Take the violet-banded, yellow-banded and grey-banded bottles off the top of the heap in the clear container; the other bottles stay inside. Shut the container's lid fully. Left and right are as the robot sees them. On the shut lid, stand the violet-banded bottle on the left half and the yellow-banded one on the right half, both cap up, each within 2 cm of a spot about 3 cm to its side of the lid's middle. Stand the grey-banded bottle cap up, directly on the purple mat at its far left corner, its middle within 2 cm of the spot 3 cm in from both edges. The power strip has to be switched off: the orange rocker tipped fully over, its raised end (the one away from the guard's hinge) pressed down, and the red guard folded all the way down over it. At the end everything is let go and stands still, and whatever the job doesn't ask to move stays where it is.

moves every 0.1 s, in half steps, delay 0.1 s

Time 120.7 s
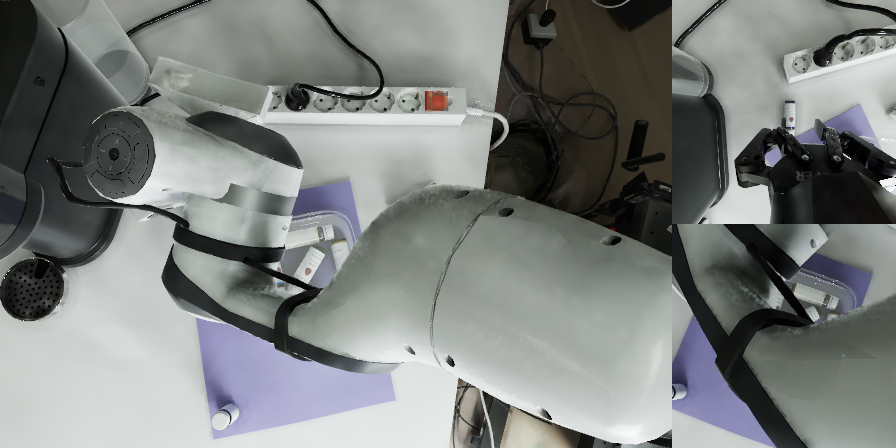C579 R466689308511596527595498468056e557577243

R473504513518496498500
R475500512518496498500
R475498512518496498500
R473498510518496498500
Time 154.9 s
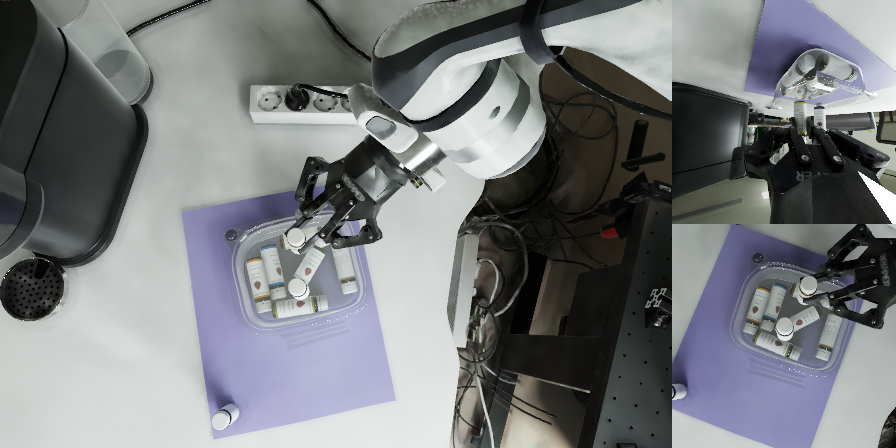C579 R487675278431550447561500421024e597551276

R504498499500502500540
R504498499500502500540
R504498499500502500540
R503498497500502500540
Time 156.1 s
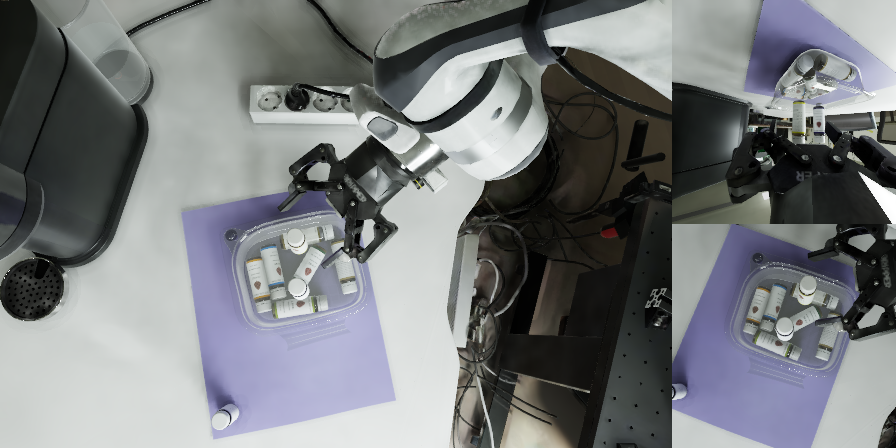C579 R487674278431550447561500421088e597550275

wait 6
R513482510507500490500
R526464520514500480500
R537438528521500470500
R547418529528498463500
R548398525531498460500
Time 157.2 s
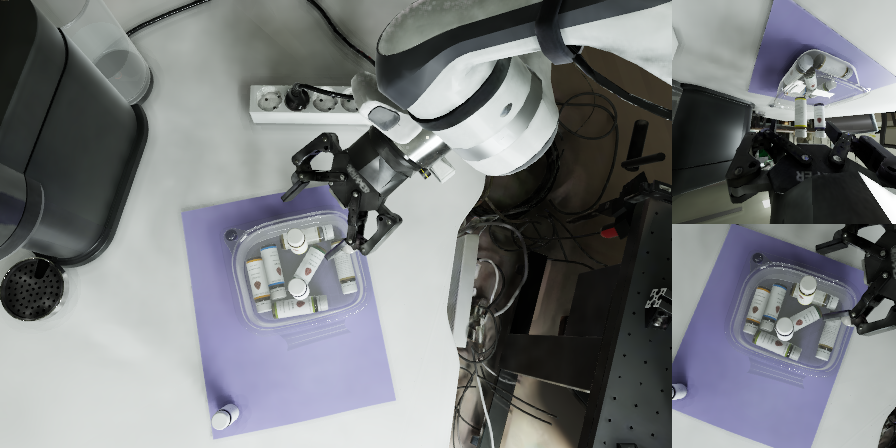C579 R489670281434556451560500420088e599546271

R547386521532498459500
R547380518531498457500
R547378521529498459500
R537416514521500470500
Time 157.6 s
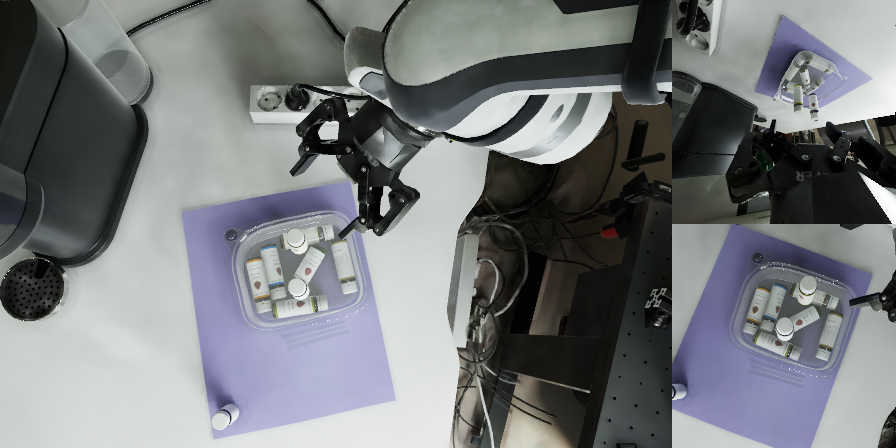C579 R494653285446574460560500420088e603533256

R527454507513500481500
R521492504506498489500
R517514505501498490500
R510518507500498492500
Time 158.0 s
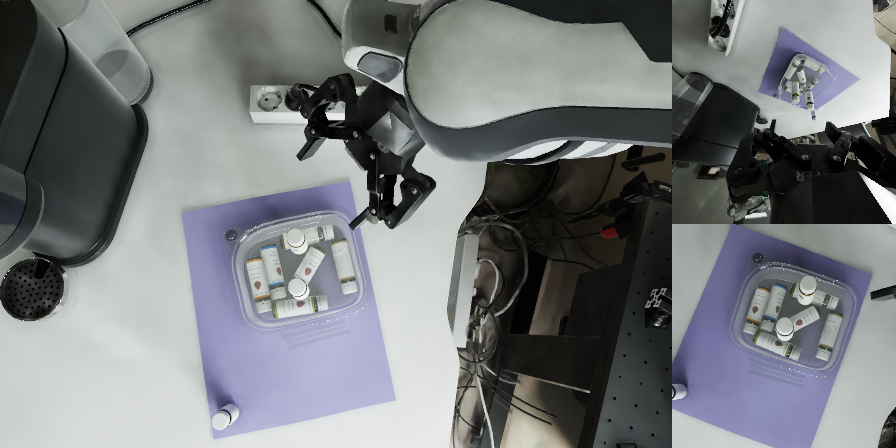C579 R497643285451580465560502420088e607528246

R506512508500496492500
R499508504500498494500
R493504504
R489502503
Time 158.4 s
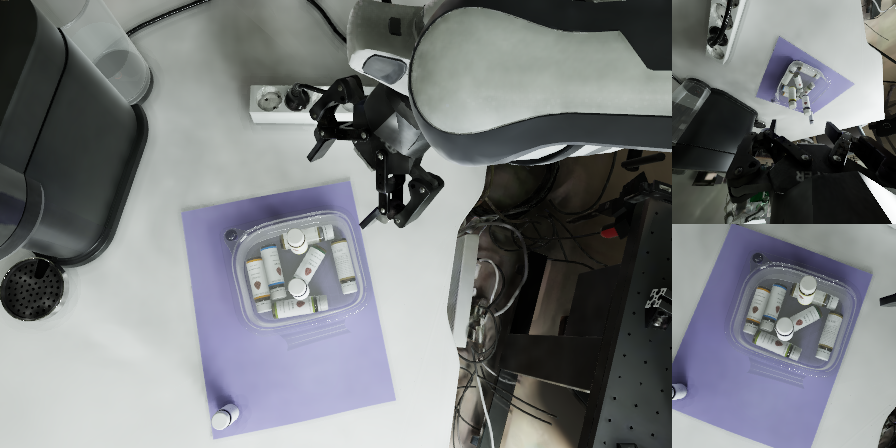C579 R499645286454582465560500420088e607528246

R490500504
R492500506
R494500503
hold
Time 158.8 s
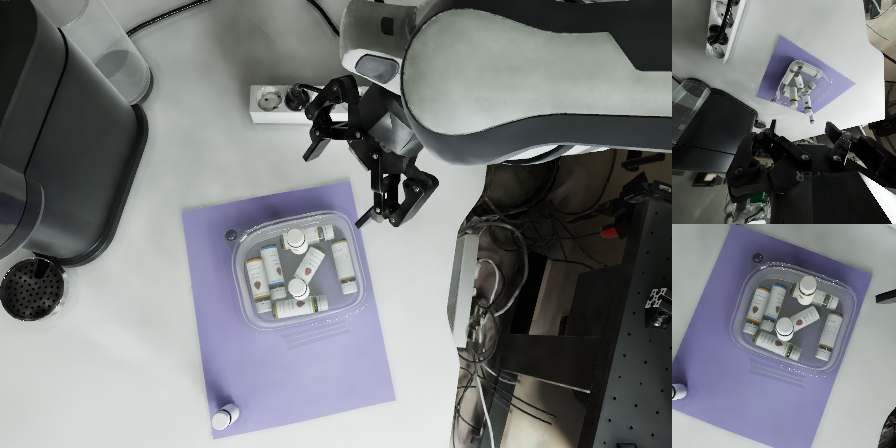C579 R498645286454582465560500420088e607528247

hold
hold
hold
hold
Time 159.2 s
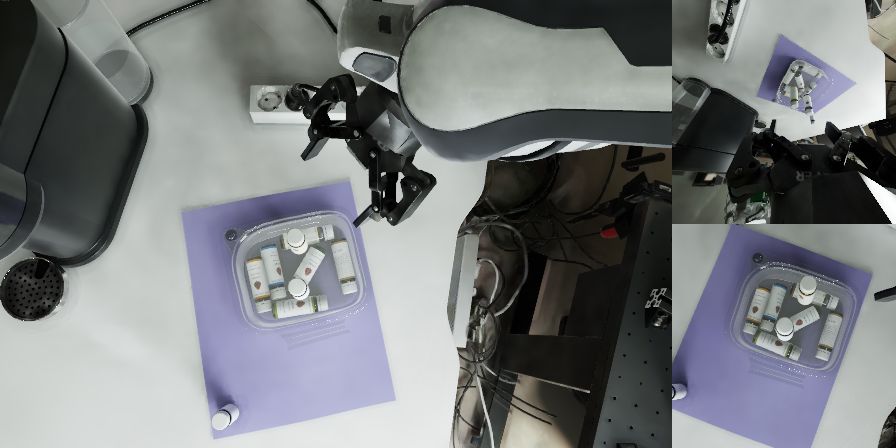C579 R498645286454582465560500420088e606529247

hold
hold
hold
hold
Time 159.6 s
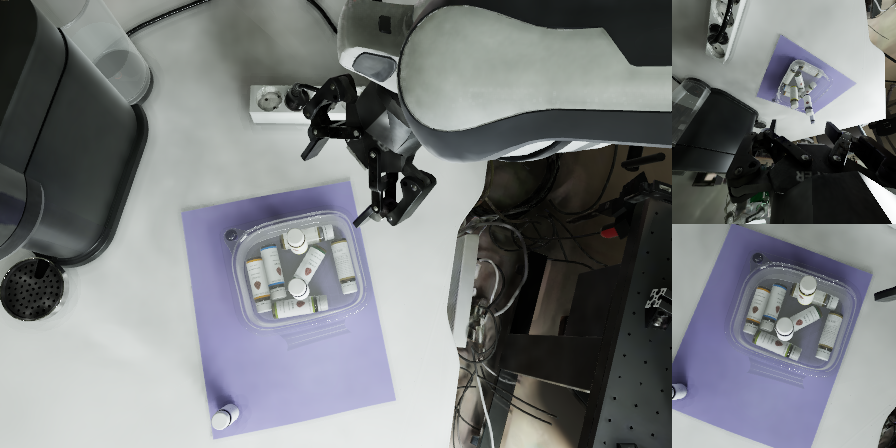C579 R498645286454582465560500420088e606529247

hold
hold
hold
hold
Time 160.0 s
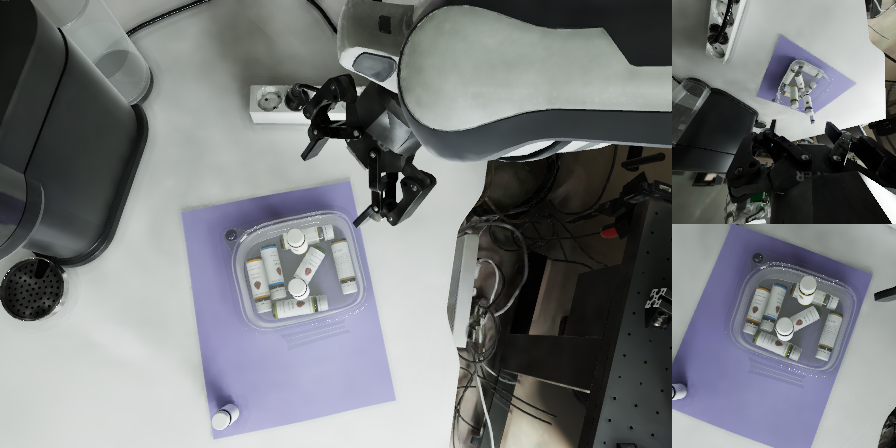C579 R498645286454582465560500420088e606529247

hold
hold
hold
hold
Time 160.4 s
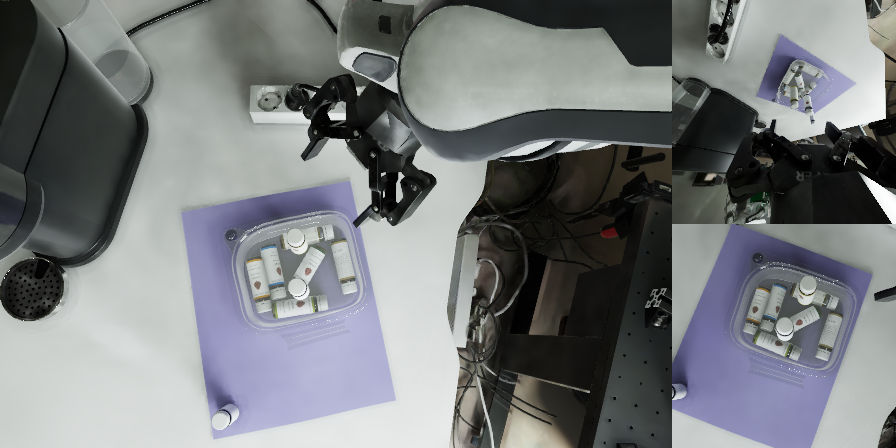C579 R498645286454582465560500420088e606529247

done
